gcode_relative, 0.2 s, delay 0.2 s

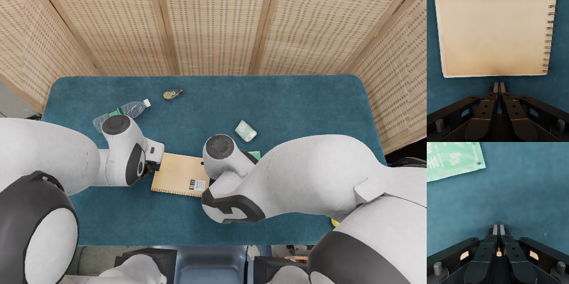R 345 12 22, -1 0 -100, -100 6 1, 1. L 362 271 28, -8 0 -100, -99 6 8, 1. Camera 150 15 867, 37 2 -93, 7 -100 0

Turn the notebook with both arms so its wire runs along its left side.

T1 G91 G1 X0.0 Y0.0 Z0.0 A0.0 B0.0 C0.0 S0.4
T2 G91 G1 X-0.1 Y-0.9 Z0.0 A0.0 B0.0 C0.0 S0.0
